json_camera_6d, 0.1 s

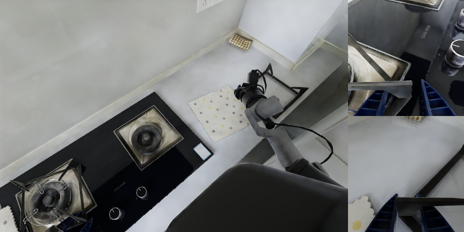R 354 -147 934, 9 -48 87, 100 5 -8, 28. L -315 358 635, 35 -40 85, 91 35 -21, 46. Camera 741, 0 -50 -87
{"right": {"position": [0.354, -0.147, 0.934], "rotation": [0.006, -0.876, -0.482, 0.995, 0.051, -0.080], "gripper": 0.028}, "left": {"position": [-0.315, 0.358, 0.635], "rotation": [0.214, -0.845, -0.489, 0.911, 0.354, -0.213], "gripper": 0.046}}

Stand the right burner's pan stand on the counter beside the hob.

{"right": {"position": [0.353, -0.142, 0.940], "rotation": [0.012, -0.879, -0.476, 0.996, 0.055, -0.076], "gripper": 0.000}, "left": {"position": [-0.314, 0.352, 0.638], "rotation": [0.219, -0.841, -0.494, 0.910, 0.358, -0.208], "gripper": 0.046}}
